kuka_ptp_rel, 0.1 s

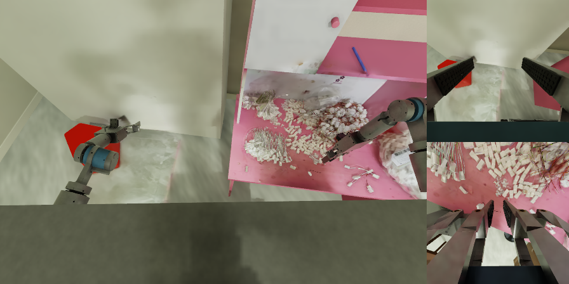R joints 118 -53 -102 -79 41 100 -13, 379 -466 92, 3 4 -100, 29 -96 -3, 20. L joints -80 -91 103 -100 17 45 -20, 566 397 104, 73 1 -69, 2 -100 0, 92. Torso joints 137. Base. Camera 59 1 886, 46 1 -89, -1 -100 -2

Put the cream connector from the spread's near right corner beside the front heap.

R: PTP_REL {A1 0.00, A2 1.15, A3 1.74, A4 2.71, A5 -0.47, A6 -0.39, A7 1.96}
R: GRIP(21.4)
L: GRIP(91.8)
